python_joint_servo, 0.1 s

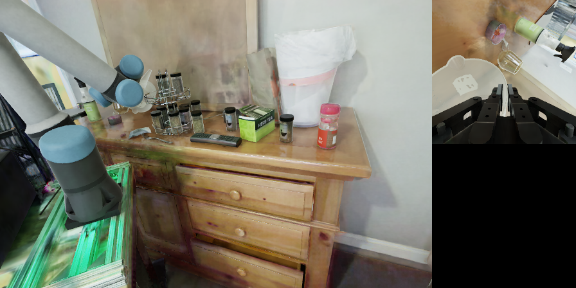R joints -155 -101 149 -164 -26 176, 138 456 181, -21 89 -40, -59 21 78, 7. Camera 224 -609 355, 24 86 -44, 94 -32 -12
arm.servo_j([-2.705, -1.755, 2.603, -2.856, -0.461, 3.074])
arm.gripper.move(0.007)

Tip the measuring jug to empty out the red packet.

arm.servo_j([-2.667, -1.748, 2.536, -2.795, -0.525, 3.242])
arm.gripper.move(0.000)
